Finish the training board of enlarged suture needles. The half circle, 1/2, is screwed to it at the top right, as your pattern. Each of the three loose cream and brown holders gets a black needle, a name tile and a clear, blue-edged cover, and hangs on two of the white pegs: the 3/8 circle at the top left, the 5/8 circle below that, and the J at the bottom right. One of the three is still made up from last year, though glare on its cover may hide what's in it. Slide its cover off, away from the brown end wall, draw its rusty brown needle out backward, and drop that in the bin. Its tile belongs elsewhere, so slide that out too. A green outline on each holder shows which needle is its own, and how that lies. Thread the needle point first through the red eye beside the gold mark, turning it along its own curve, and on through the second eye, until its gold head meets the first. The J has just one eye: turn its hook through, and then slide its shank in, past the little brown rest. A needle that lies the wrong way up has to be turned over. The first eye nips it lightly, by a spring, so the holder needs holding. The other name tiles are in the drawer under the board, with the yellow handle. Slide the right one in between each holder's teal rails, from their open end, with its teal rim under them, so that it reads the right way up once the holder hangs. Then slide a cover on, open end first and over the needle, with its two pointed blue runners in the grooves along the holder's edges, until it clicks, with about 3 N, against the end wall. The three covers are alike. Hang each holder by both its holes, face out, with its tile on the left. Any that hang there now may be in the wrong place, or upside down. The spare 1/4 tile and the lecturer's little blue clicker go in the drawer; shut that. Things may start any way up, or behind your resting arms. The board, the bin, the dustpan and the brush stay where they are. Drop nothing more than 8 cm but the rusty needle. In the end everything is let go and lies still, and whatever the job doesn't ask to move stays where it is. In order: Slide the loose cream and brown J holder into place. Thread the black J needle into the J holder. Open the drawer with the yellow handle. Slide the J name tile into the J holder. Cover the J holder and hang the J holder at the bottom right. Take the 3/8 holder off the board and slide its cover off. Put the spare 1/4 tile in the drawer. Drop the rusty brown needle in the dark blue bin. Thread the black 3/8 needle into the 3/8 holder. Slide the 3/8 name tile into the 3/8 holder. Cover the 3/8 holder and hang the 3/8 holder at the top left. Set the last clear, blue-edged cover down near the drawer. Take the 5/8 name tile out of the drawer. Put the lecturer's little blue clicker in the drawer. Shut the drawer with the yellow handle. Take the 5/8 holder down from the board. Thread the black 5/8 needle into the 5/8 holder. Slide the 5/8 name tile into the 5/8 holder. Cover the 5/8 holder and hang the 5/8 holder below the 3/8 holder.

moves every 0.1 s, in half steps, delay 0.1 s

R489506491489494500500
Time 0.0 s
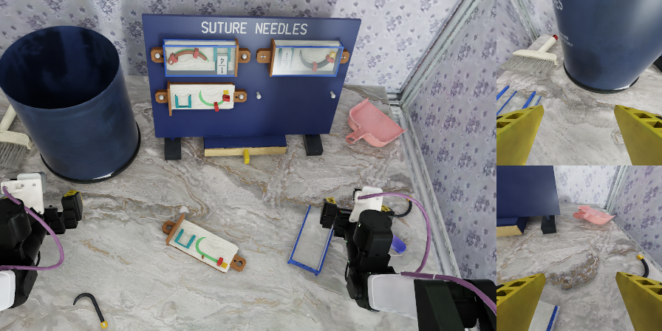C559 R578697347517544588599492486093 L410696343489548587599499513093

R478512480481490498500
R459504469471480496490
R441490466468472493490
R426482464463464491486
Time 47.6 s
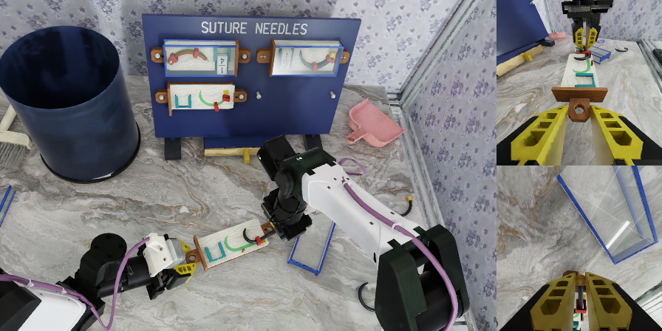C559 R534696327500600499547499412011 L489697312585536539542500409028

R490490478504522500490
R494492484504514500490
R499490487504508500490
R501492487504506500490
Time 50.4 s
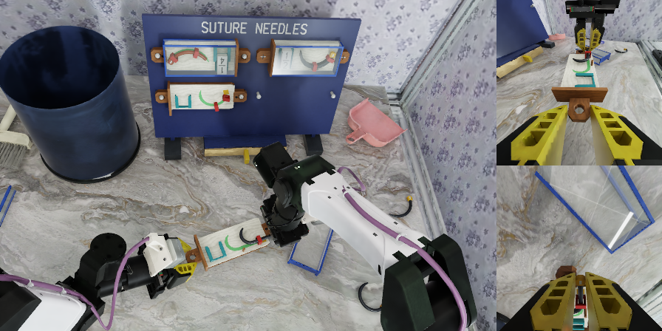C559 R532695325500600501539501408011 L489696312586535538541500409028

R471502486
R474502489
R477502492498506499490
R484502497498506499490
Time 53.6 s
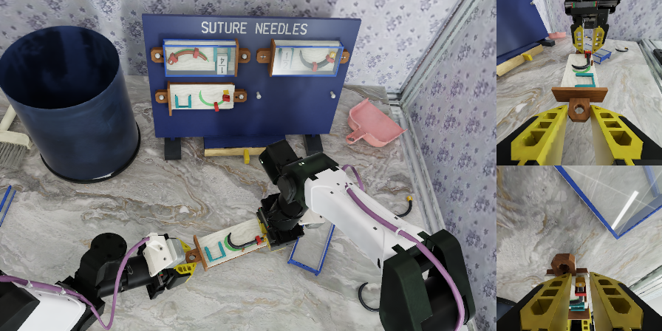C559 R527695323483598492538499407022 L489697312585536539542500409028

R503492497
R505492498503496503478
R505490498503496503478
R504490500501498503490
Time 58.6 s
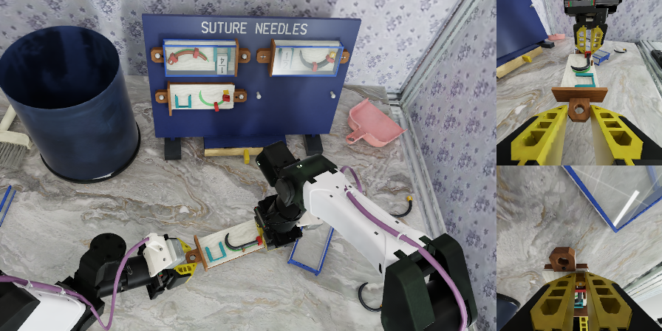C559 R525694321483598492539500408011 L489696311586535538541500409028

R505502504501500503514
R505502504501500503512
R513502505 L502494501
R519504506503500493500 L504492502
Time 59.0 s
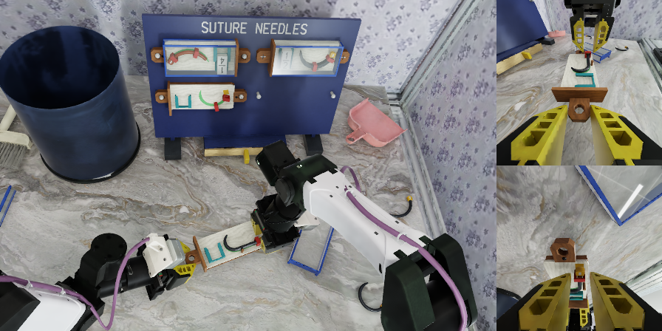C559 R523693321478597491539500408024 L489698311585537538542499409028

R523506508504502491500 L504492502
R531486504502502490500 L504492502
R536468502498502488500 L504492502
R530442500500502489500 L504492502
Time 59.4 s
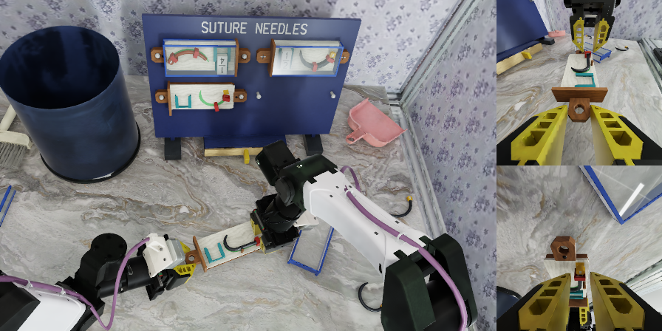C559 R523692321477597491540501409024 L489698311585537538542499409028

R532424496498502488500 L504492502
R533436490498502488500 L504492502
R533454488497502488500 L504492502
R535482484493504486500 L504494502
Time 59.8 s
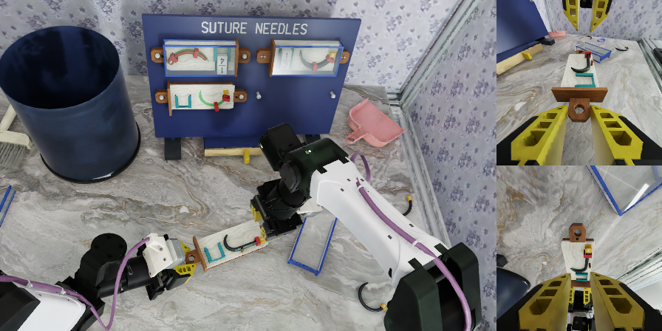C559 R522681324475597495541506409024 L489697311585536539542499409028

R534496486493504486500 L502494501
R533500490493504486500 L503496499
R532502492495504487500 L503496499
R531502494497504488500 L503496499
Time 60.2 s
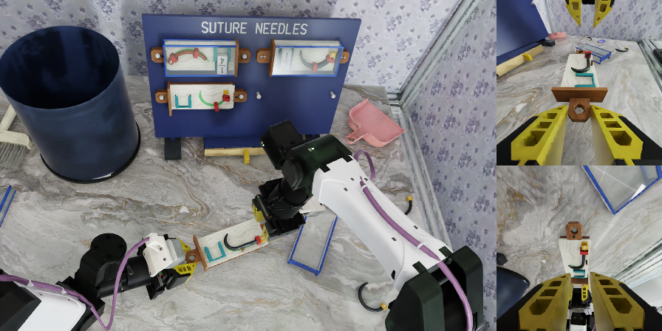C559 R522680323476597493541504409024 L489697312585536539542500409028

R531504494497504488500
R526504496496504490500
R518502494497502492500
R509502495
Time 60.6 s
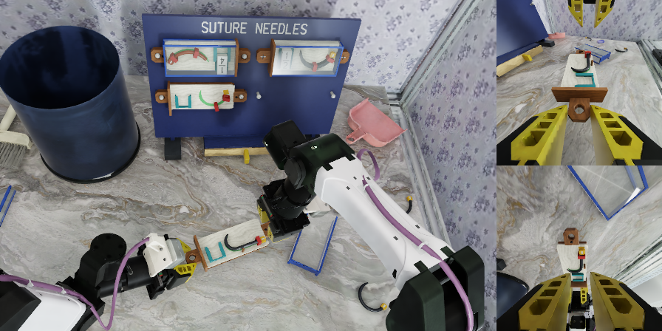C559 R525680322480598492540501408024 L489697311585535538541500409028

hold
hold
hold
hold
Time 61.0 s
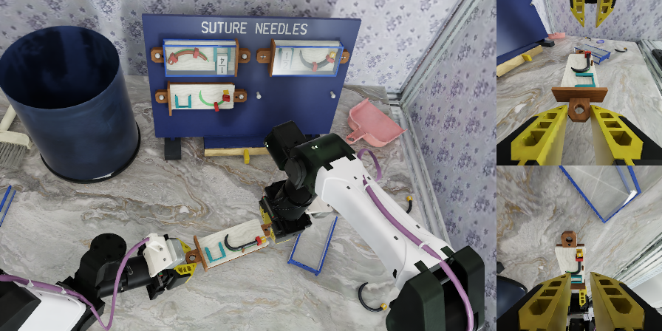C559 R526680322481598492540500408024 L489697311585535538541500409028

R496502516508496501500 L487498505500494500490
R494506530515490500500 L474498511500490500490
R487510555531474498500 L445500518500482500490
R481516581547462496500 L417500528500472500490
R473522604561446493508 L396498530500466500490
R470528617569436490508 L393492531501466498490
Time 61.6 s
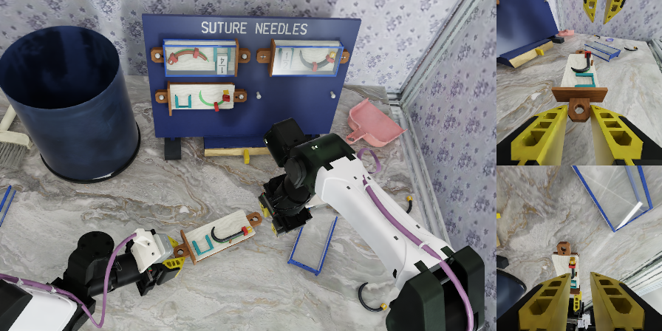C559 R527680328484599502549510414026 L481698315581537546550499414028

R466532620572428483508 L402490526503468499490
R462532625575424477500 L412496519503472499490
R460530631577424472500 L431500510500480500490
R458534634578424466500 L440502507500484500490
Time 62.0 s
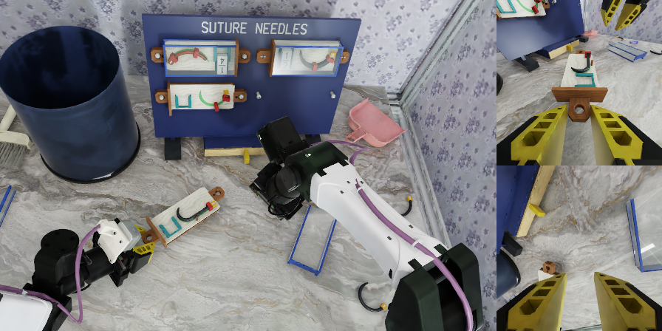C559 R524683343486594530578529445035 L463697322570536562567498426028

R460538631574430460500 L459498504502488501490
R461536629573434457500 L471500496502492501490
R462528616566440456500 L484502491
R464522606561446459500 L489502491
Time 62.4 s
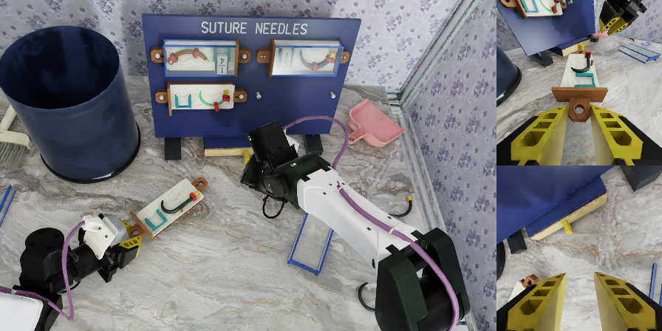C559 R522689358490585552596522482035 L458697324566536566571498430028

R466518590552456464500 L493498491
R468518575546462469500 L493498491
R473518558536470476500 L493500491
R475520544528476481500 L493500491
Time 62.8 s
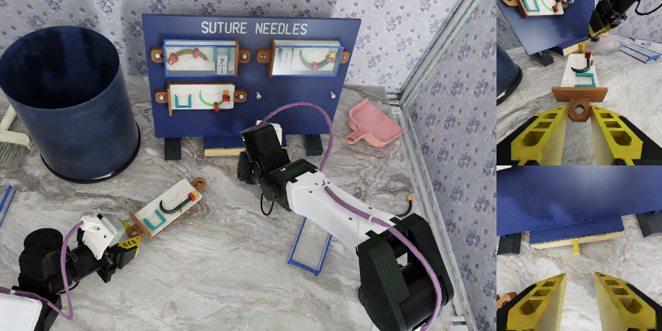C559 R520691367492577564600508503035 L458697323566536566571498430028

R478516532521484487500 L494498493
R479516524516490494500 L497494497
R480516517512494498500 L500496500
R480518516511496500500
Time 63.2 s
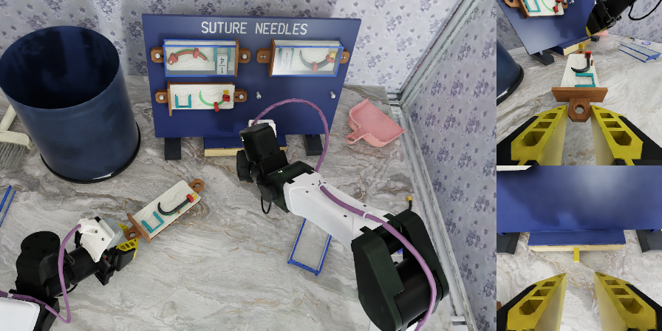C559 R520691369492573568599501511035 L457697323566535566571499430028

R479518513510496502500
R479520513510496502500 L501504498
R482516512507496503500 L501506498
R486502513509498504500 L501506498
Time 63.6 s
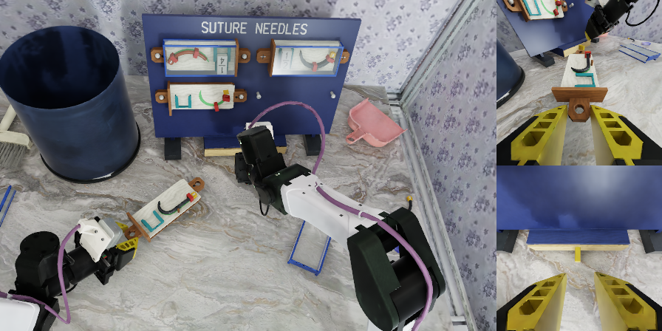C559 R519694369492573568599499512035 L457696323566534567571500430028

R489488515509500504500 L500504500
R493484512509500504500 L500504500
R495490507 L500504500
R499496502 L500504500
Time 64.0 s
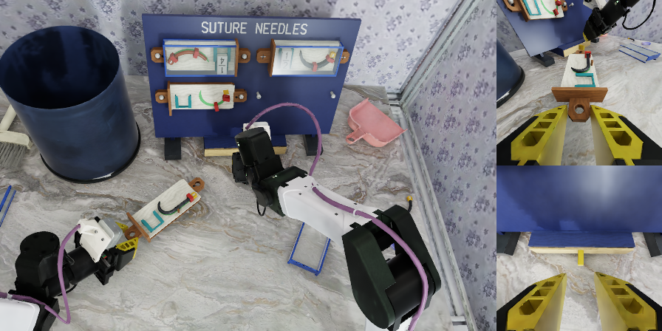C559 R517694371491570571599500513035 L457696323566534567571500430028

hold
L500504500
hold
hold
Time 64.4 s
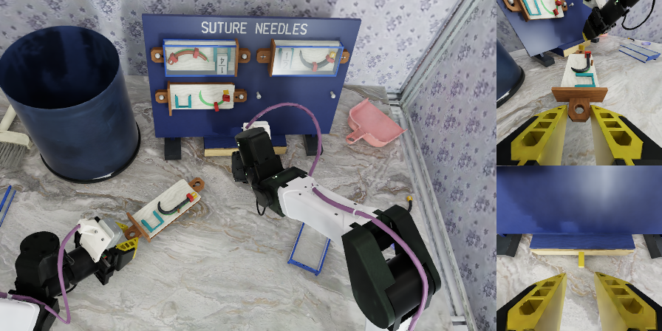C559 R517694371491570571599500513035 L457696323566535567571499430028

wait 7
R499508508
R498520519500502500500
R497538532
R496552544500506500500
R496544550503506503500
R493524553507504505500
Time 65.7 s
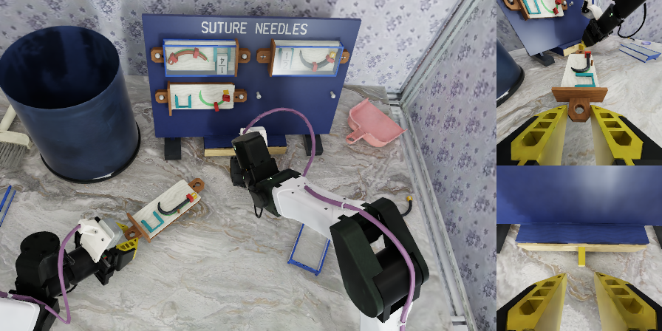C559 R517702372492573568599498513035 L457696322566535567571499430028

R494504550508504506500
R497496549508504506500
R501492539508504506500
R502492531507504505500
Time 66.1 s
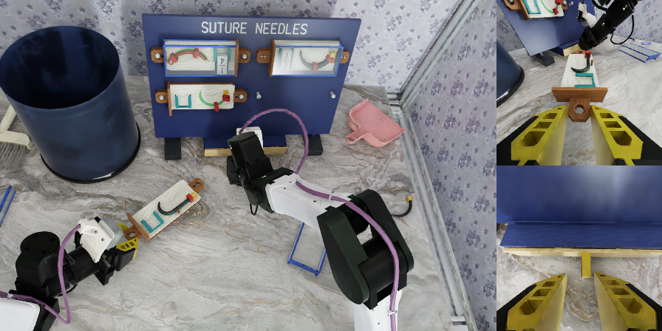C559 R515706376492572569599499512035 L457696322566535567571499430028

R504494528505502504500
R502494525505502504500
R502494525505502504500
R502494525505502504500
R502494520505502504500
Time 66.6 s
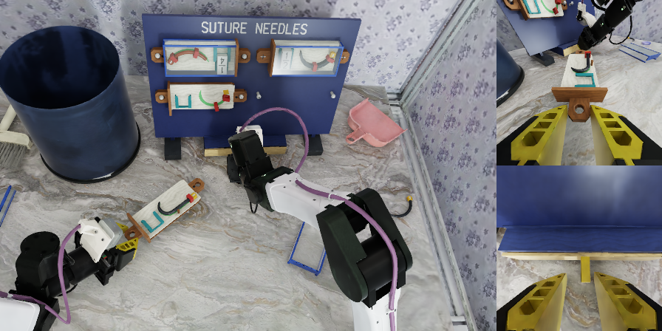C559 R515706377493571570599499512035 L457697322566535566571499430028

R501496513
R498496506
R495498502
R496500498
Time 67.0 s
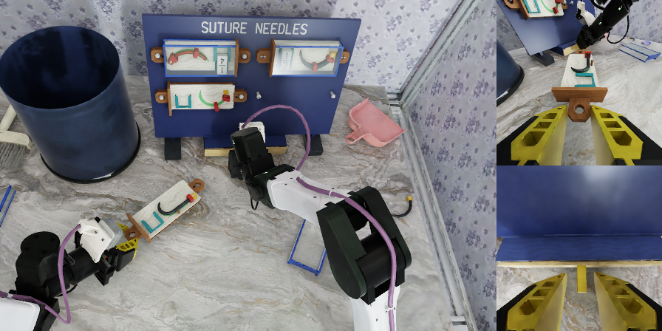C559 R516705380493570571599500511035 L457697322566535566571499430028

hold
R497502497
R497502497
R497502497
R499502497
R499502497
R497502497
R499502497
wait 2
R499502497498500499466
R499502497498500499466
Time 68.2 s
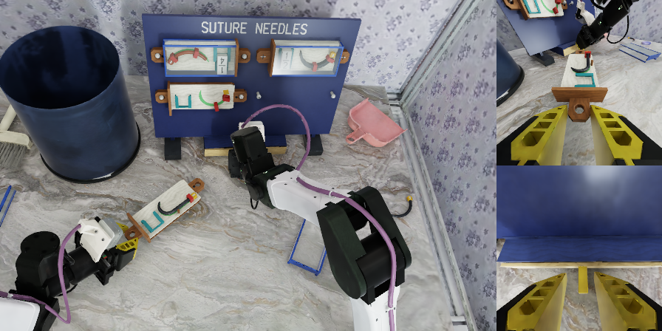C559 R516705380492570571599500511025 L457697323566535566571499430028

R499502497498500499486
R500502500500500500491
R500502500500500500490
R500502500498500499490
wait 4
R500500489
R500500478
R504500460
R508502445500500500490
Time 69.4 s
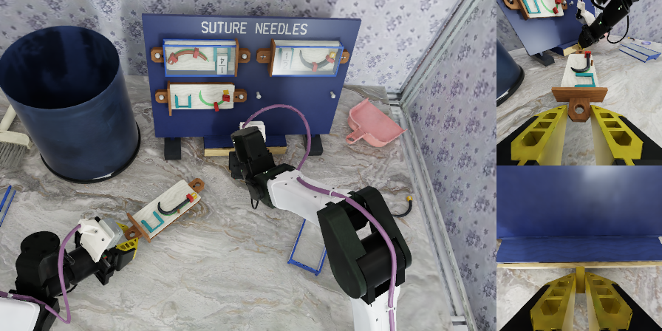C559 R516705379493569572599500510011 L457697323566535566571499430028

R509502423
R511502413
R510502409
R511504407
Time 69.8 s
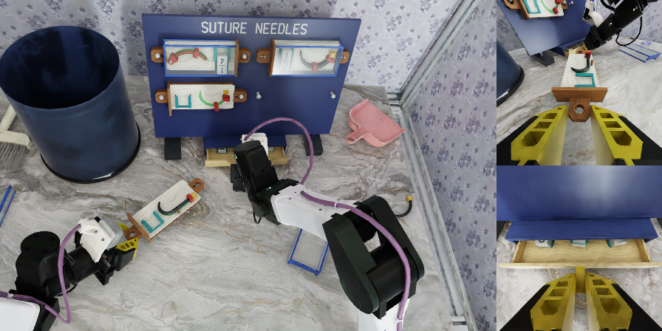C559 R518705369492569572599501511011 L457697323566535566571499430028

R510504411
R509504417
R507504433496502498490
R506504444
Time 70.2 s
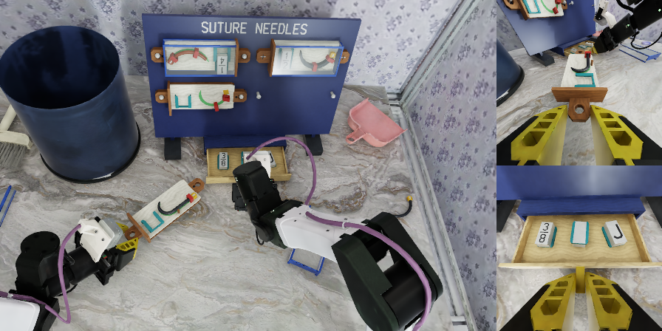C559 R519705359492569572599501511011 L457697323566535566571499430028

R504504460
R503504467
R503504473
R503504473
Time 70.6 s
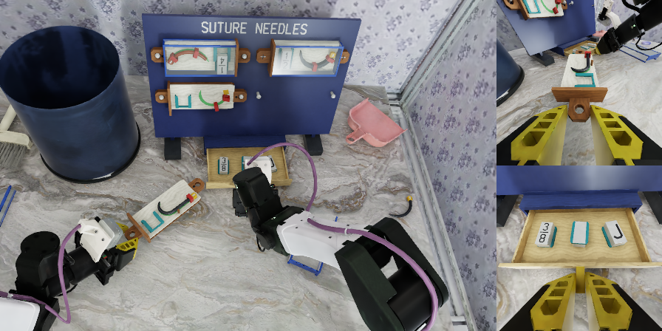C559 R519705357492569572599501511011 L457697323566535566571499430028

R503504473
R503504477
R503502484
R503502488
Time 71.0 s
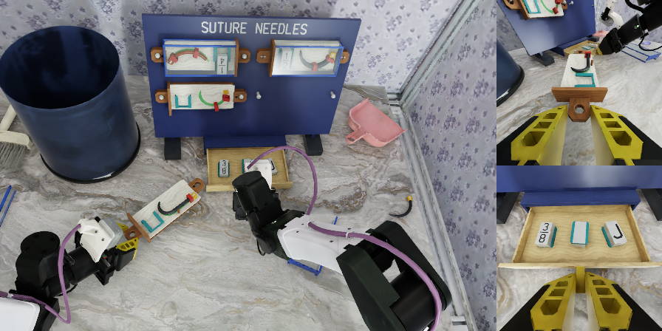C559 R519705355492569572599500510011 L457697323566535566571499430028

R501502492
R502504494
R502502494
R503502497
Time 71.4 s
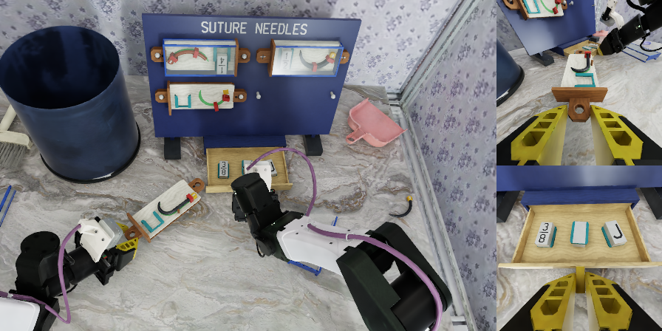C559 R519705354493569572600500510011 L457697323566535566571499430028

hold
R503500499498498499524
R503500499498498499524
R502500501498498499519
R497488512
R496484516507500505500
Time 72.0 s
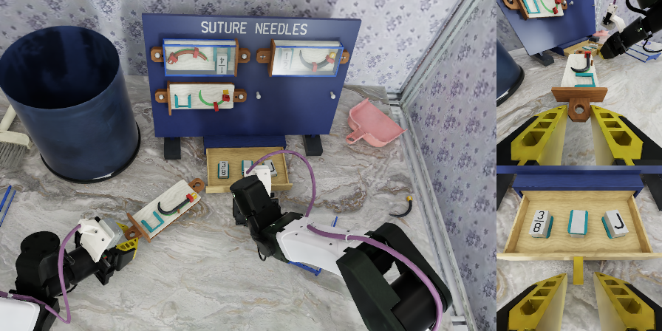C559 R520707351494573568599498510034 L457697323566535566571499430028

R495484517507500505500
R499474513504500502500
R501462507500500500500
R501450507488498497500
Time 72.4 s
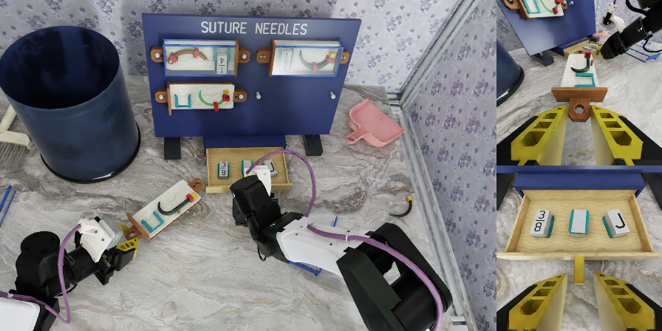C559 R519707351494573568599499511034 L457697323566535566571499430028

R501442509474498495500
R501448518461498494500
R509462515451500492500
R513484505450500490500
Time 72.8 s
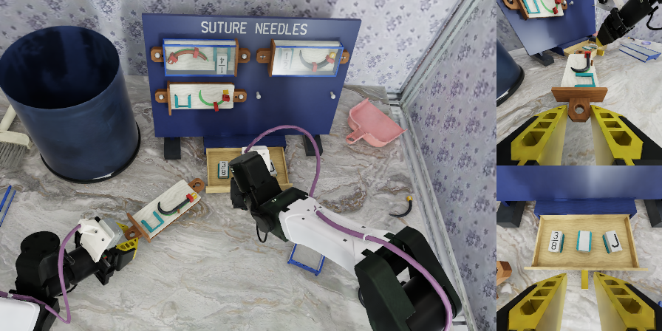C559 R517694356491577563599502512034 L457697323566535566571499430028

R515516495449500487500
R516544487453500487500
R516546487462500488500
R514542488472500490500
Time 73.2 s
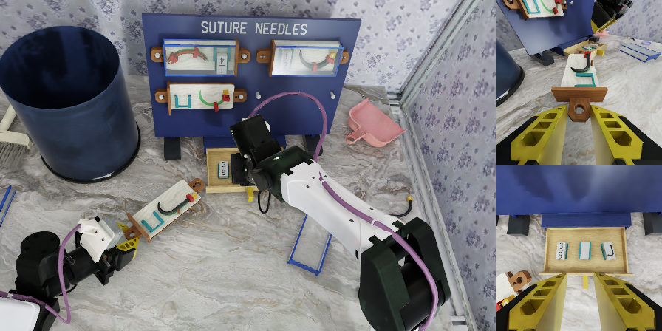C559 R516687360492586550599502511034 L457697323566535566571499430028

R510534491482500492500
R509534493485500494500
R508534497487500495500
R507532499490500493500
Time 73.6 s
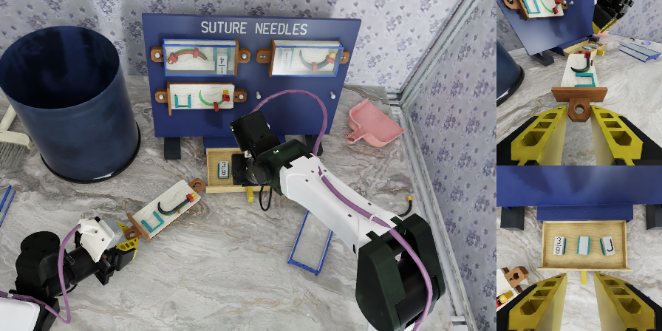C559 R517688358493588546599502512034 L457697323566535566571499430028

R508532501490502493500
R508526501492502494500
R506516501
R504504502
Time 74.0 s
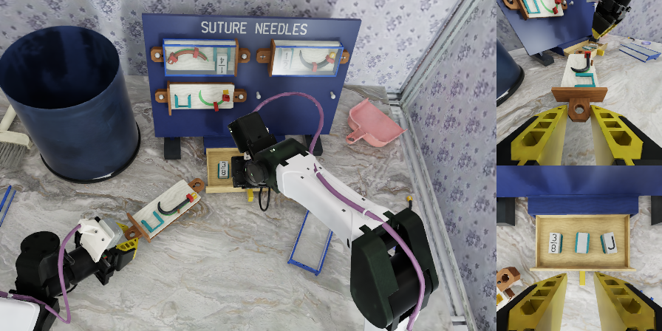C559 R518692358495590542599500511034 L457697323566535566571499430028

hold
hold
hold
hold
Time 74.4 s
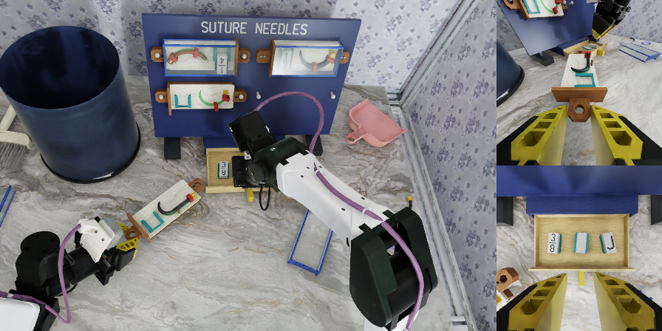C559 R518691359495591542599500511034 L457697323566535566571499430028

hold
R512494503494498499500
R521488507486496496500
R535480519480490496500
R542478524476484494500
R546492524473478493500
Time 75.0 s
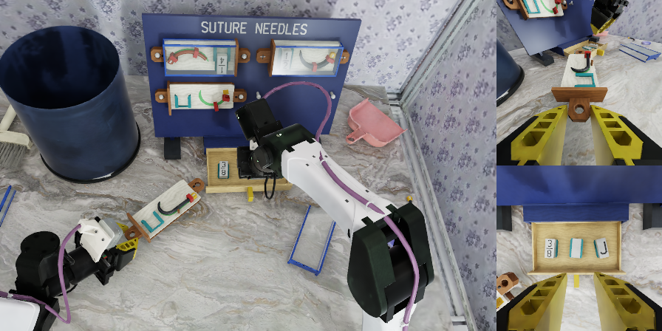C559 R522687364496592538599500511034 L457697323566535566571499430028

R546508520471474492500
R538528512471470492500
R534538508472470495500
R523534503477474497500
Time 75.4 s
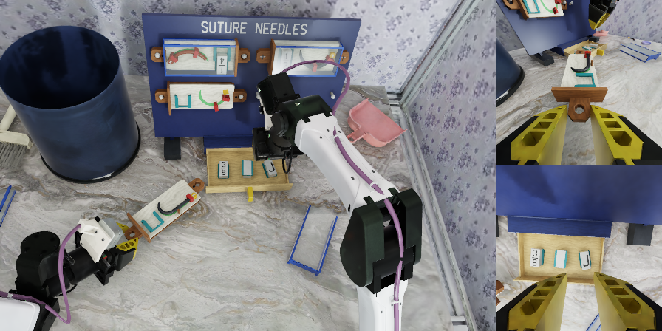C559 R529687372496595530598499518034 L457697323566535566571499430028

R513524499484476497500
R503512493489482500500
R496506490494486499500
R494504489496490500500
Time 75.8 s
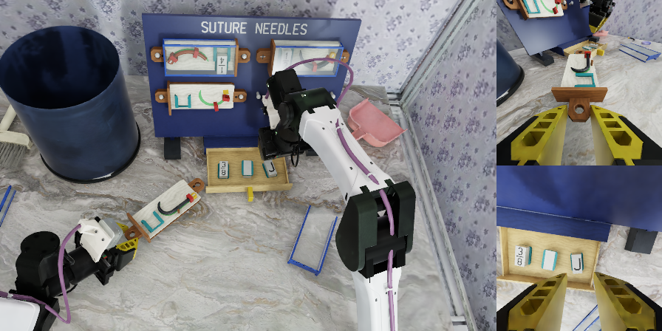C559 R532691374495597523596498526034 L457697323566535566571499430028

R494504489496494500500
R494504489495496502500
R494504489495496502500
R495504491
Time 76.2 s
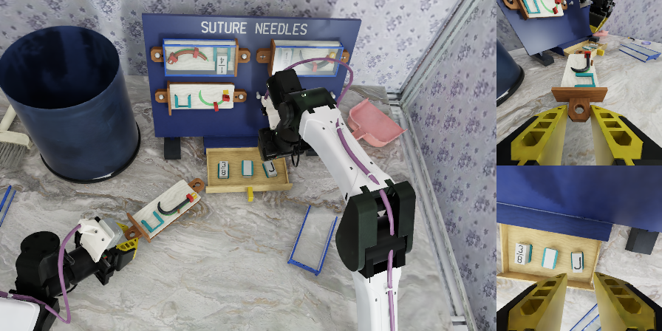C559 R532691373495597523596499528034 L457697323566535566571499430028

R496504494
R497502497
hold
hold
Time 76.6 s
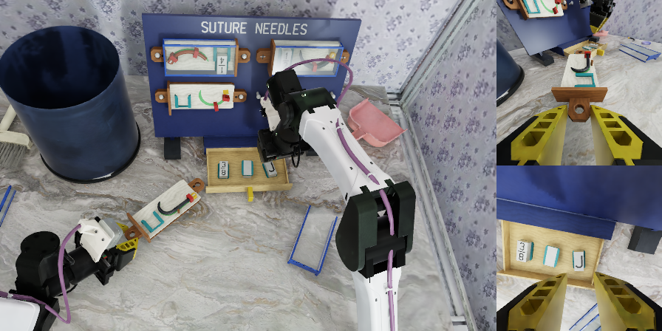C559 R532691372494598521596500529034 L457697323566535566571499430028

hold
R497516503
R496528505504500502500
R495542502502498501506
R496554500502498501506
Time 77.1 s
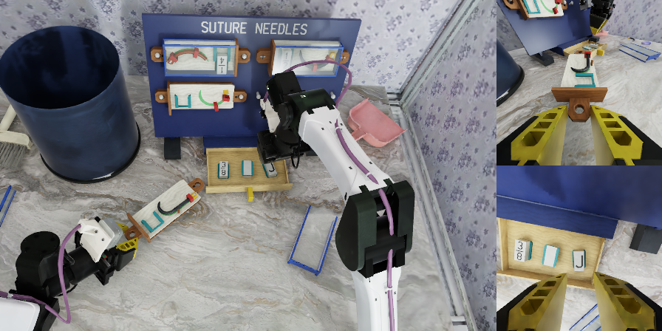C559 R532693371494598519596500529035 L457697323566535566571499430028

R492540508506498501500
R493534512508500501500
R494528515508500501500
R495528513508500501500
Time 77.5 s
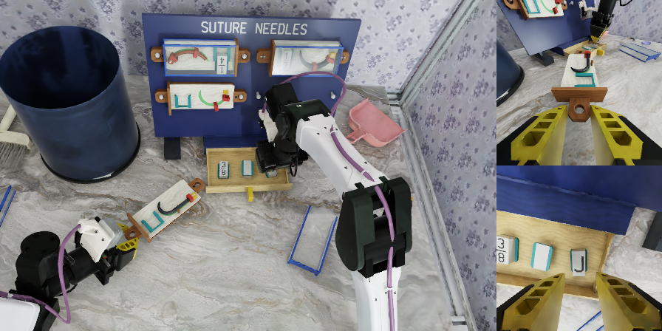C559 R532700370495598518595500530039 L457697323566535566571499430028

R496528509506500501500
R495530507
R497522507
R496516509
